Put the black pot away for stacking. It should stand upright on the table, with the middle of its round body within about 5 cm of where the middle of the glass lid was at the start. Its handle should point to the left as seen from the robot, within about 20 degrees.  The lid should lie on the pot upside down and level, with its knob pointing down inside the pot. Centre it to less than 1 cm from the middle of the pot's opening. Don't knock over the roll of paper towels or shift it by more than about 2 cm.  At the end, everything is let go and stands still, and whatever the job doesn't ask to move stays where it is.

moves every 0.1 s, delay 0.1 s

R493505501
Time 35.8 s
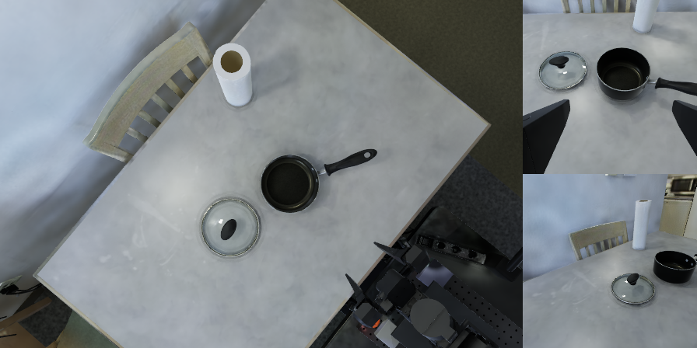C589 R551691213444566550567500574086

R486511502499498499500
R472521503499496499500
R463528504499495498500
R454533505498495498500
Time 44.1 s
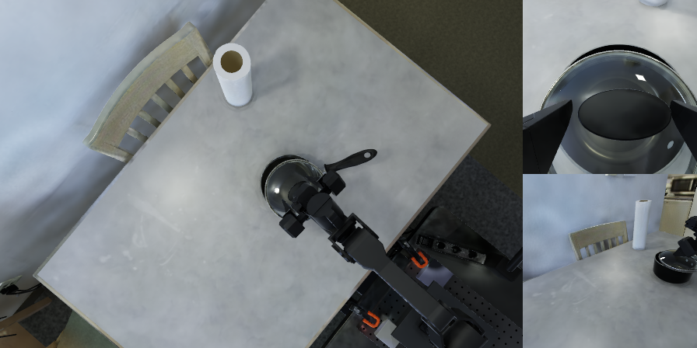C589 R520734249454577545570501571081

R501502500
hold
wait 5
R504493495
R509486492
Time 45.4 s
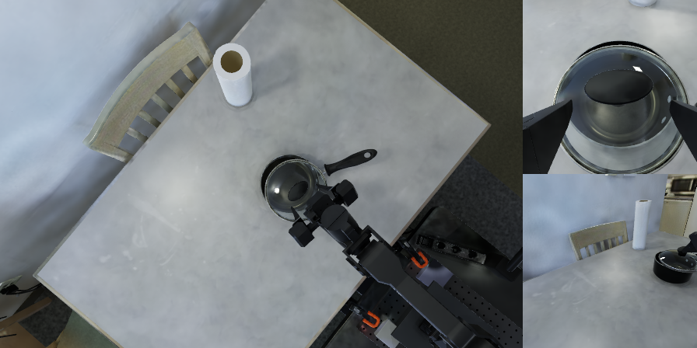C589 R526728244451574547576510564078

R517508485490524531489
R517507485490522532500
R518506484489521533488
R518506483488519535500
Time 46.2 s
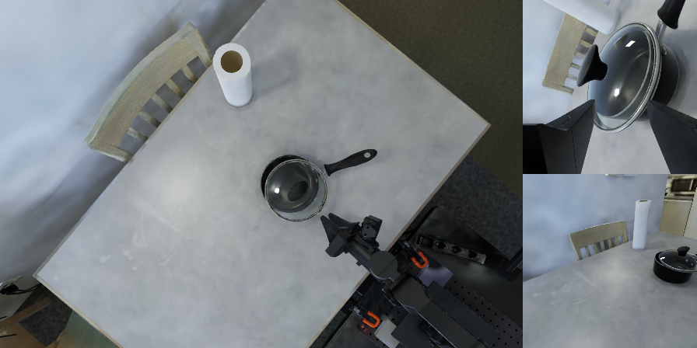C589 R540732231433539563552585503046

R502518498490508525500
R499518500491506521500
R498513501494503514500
R499509501496502510500
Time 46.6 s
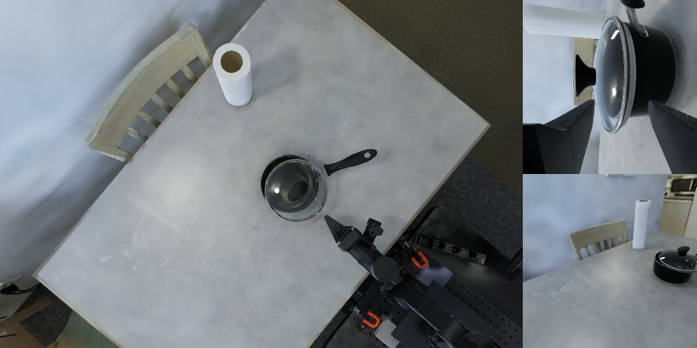C589 R540739231430525567521597486044

R500505500498501505500
hold
hold
hold
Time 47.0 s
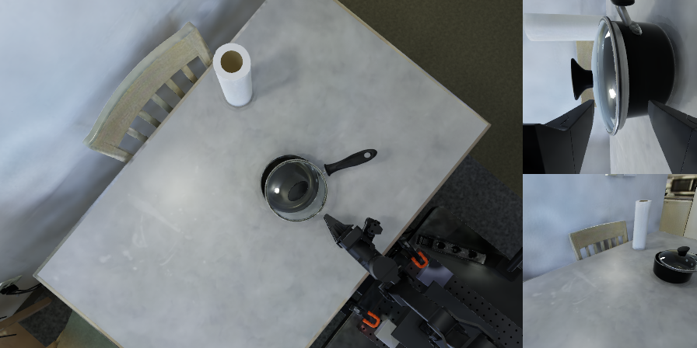C589 R540740231429522567515598484044

R495502504
R490502509
R486501513
R486502514
R487501512
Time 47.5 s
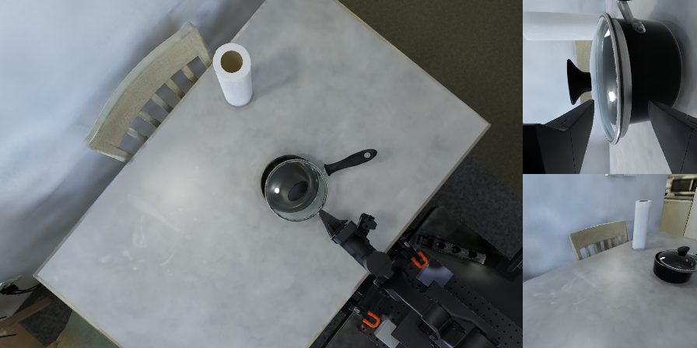C589 R536741234429522567515598484044

R490500510
R495501505500500500460
R498500502500500500460
R500501500500500500469
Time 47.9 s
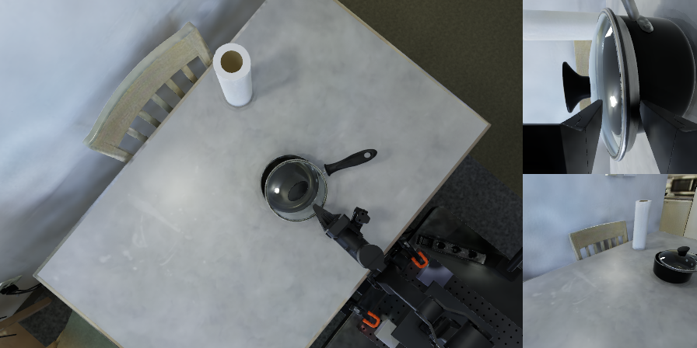C589 R533742237429522567515598484026

R500501500500500500479
R500502500500500499479
R501502500499500499480
R500502499
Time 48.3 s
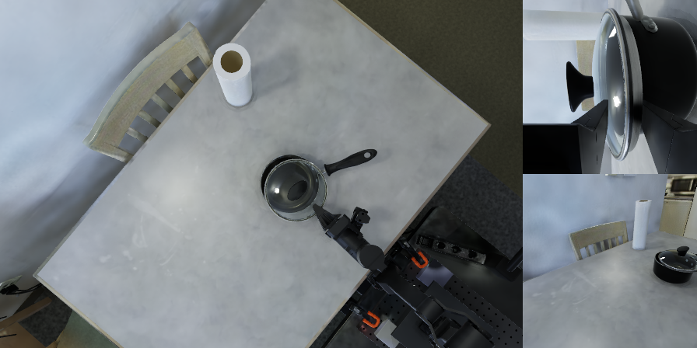C589 R533741238429521567514598484021

hold
hold
hold
R500492501501500501490
R498482501502500502490
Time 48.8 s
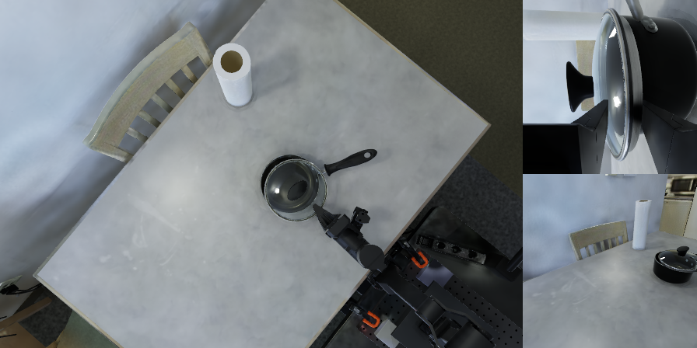C589 R533741237429521567515598484021

R498469502505499502490
R498459502508499501483
R500453500514498495486
R500448498519497490488
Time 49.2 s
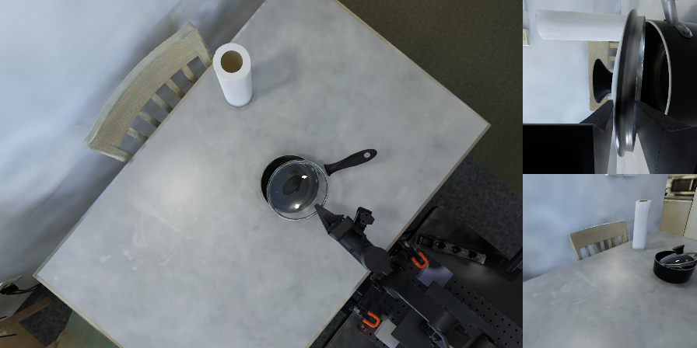C589 R533731238429518568515598491012

R500463499524496481489
R500477500527496476489
R500487499528495473489
R500489500528495472490
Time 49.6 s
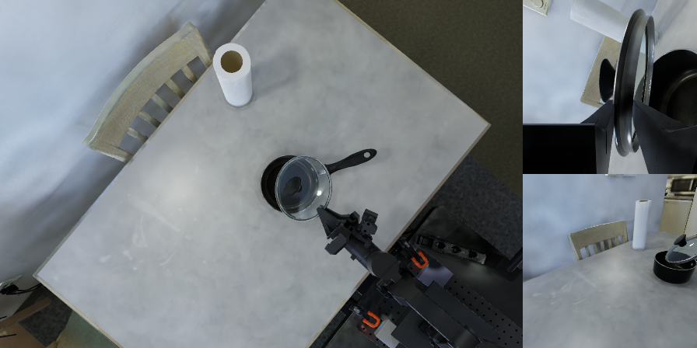C589 R533721238428517568542588523012

R499488500529495472490
R500490500529495472490
R500491500528495471490
R500492501527494471490
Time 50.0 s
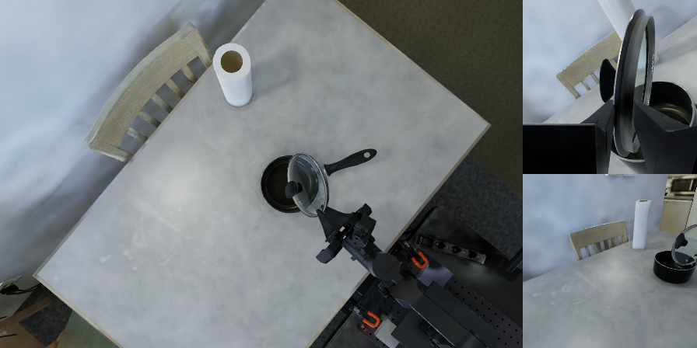C589 R533719238429520568567550555012

R499495502527493471490
R499496501527493471490
R499498501526493470490
R499500502525492470490
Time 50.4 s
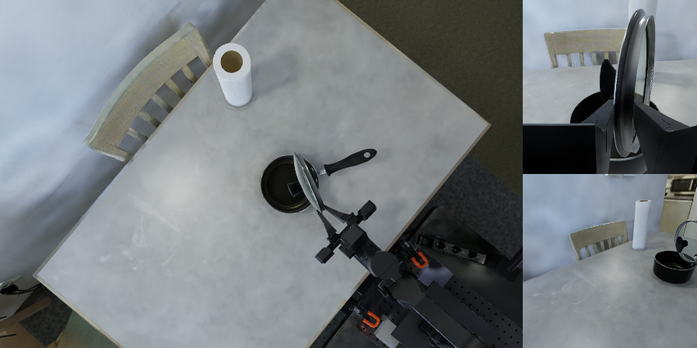C589 R533720238430525567569497572012

R499502502525491470490
R499503502525490470490
R498504502524489469490
R498504502524489469490
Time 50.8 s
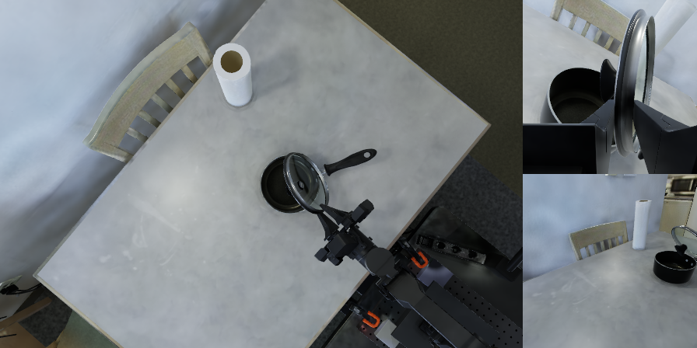C589 R533723238433533566545447572012

R498505502524488470490
R498505502524487471490
R498503502521487474490
R498501502519488476490
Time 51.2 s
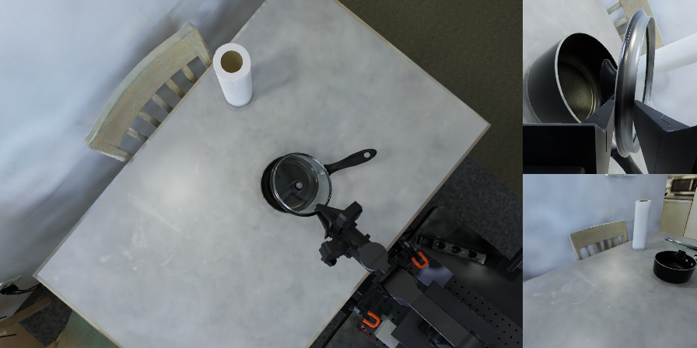C589 R533728238435540565503416555012

R498500502516490481490
R499499503514491485490
R498497502510494490490
R498495501507496494490
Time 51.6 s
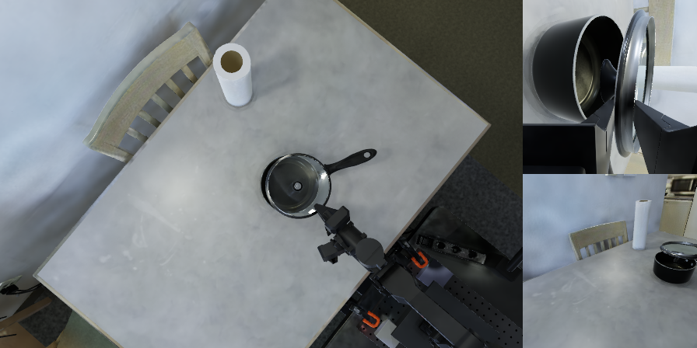C589 R533731238437545564473411536012

R498495502504498498490
R498493502
R499493502
R499492501
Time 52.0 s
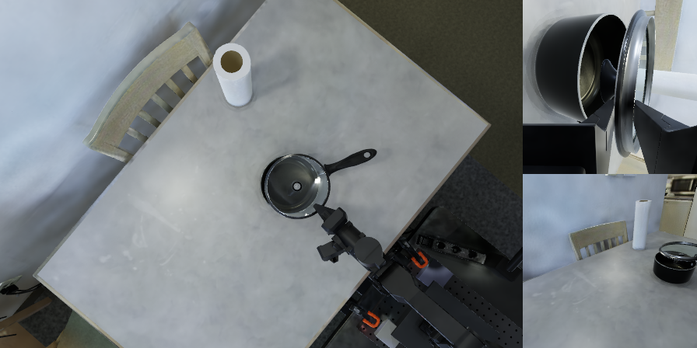C589 R533731238437546563468411532012

R499493501
R499493502
R499494501
R500497501
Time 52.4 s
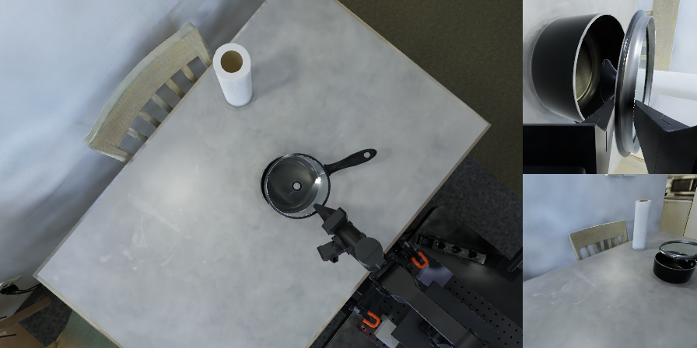C589 R532730238437544564469410532012

hold
hold
hold
R496506501
R492513502
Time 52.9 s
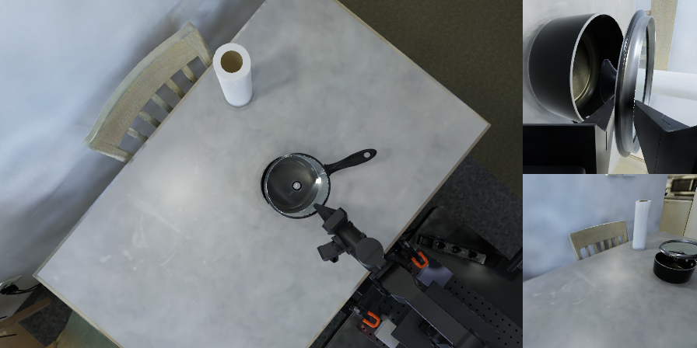C589 R532730239437544564469410531012

R491519502
R492521502
R496518501
R499514500
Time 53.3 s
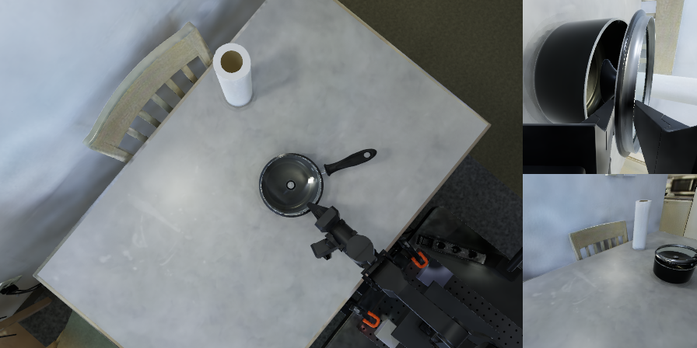C589 R529737239436544563469410531012

R500507501496500496514
R499502502493500493507
R498499502489500489512
R499502501486501486500
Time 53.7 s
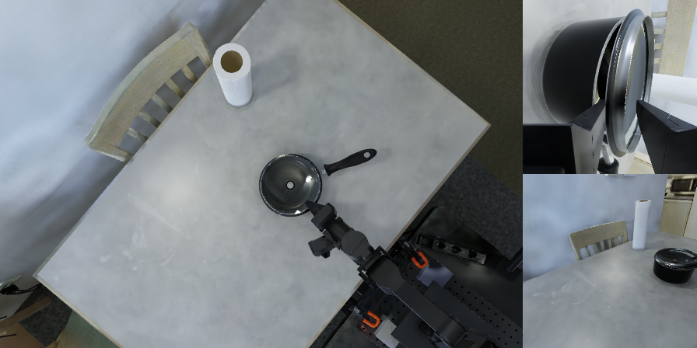C589 R528738240439551561464414536021

R500503500483501483509
R501505500481500482500
R502506499481500481500
R502506499482500482500
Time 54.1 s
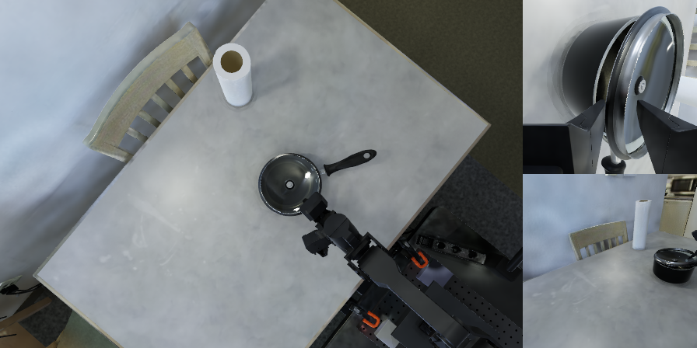C589 R528739240454576547447435554026

R502505499485500484500
R502505499487500487500
R504503496491500491500
R507503493494500494500
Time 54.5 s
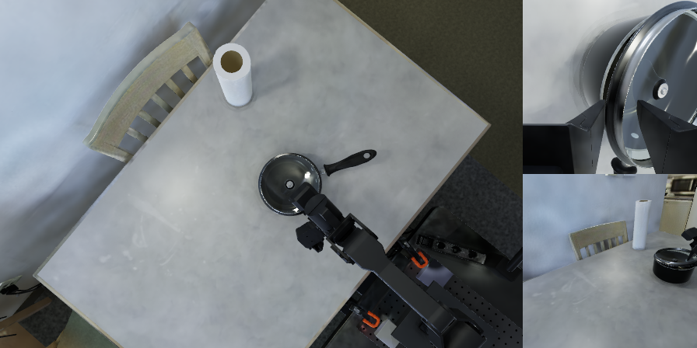C589 R528740240471591530436458564026

R509502491497500497500
R510501491498500498500
R506501494
R502501497
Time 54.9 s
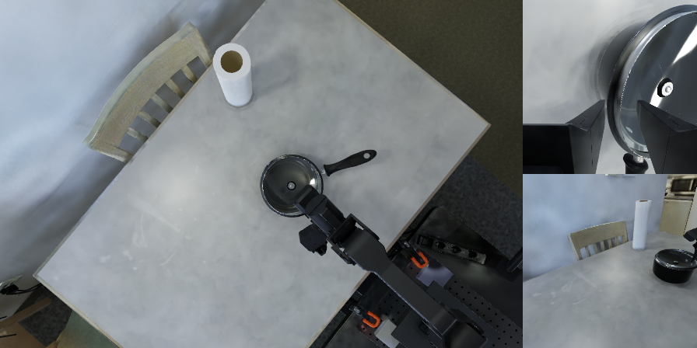C589 R531740237474593527434463566026

R502503499
R501503499
R501503499
R501503499
R501502499
R501502499
hold
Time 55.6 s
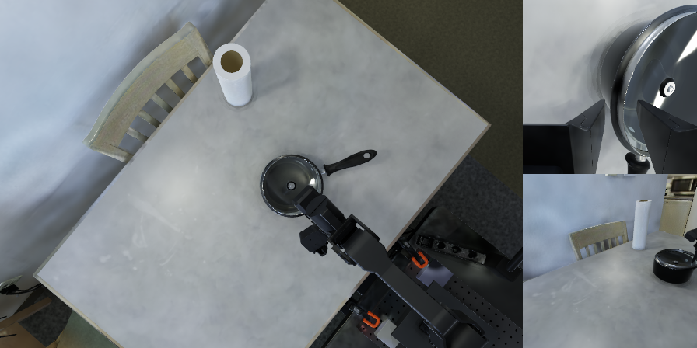C589 R532740237475593527434463566026

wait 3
R509497502500502500505
R517491504501503502500
R532484509501505504510
R542480513502506505506
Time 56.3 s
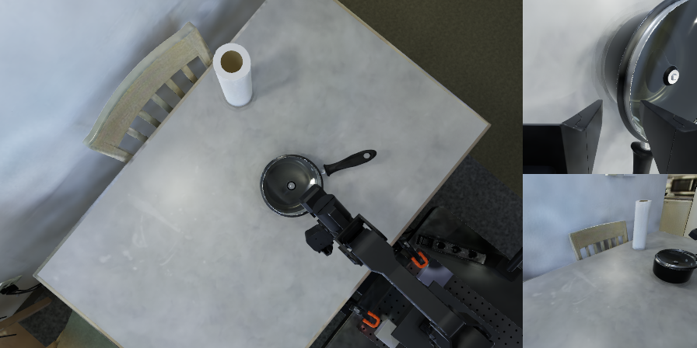C589 R536738238474593528437462568031

R537486531503507505510
R528494547503508505506
R516500548502506505508
R509503542502505504500
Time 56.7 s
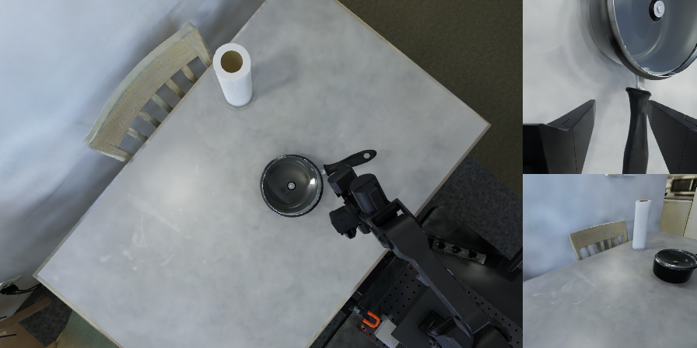C589 R550733252471590533447456572042

R503503529502503502505
R502503521
R501501510
R500500504
